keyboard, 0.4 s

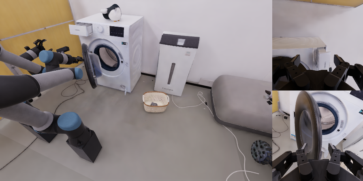R -474 484 885, 25 55 80, 95 -31 -8, 54. L -824 432 1099, 41 -14 90, -6 -99 -13, 85. Camera 1142, 0 68 73, 100 0 0

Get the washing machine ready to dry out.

R> a4 r14 s11
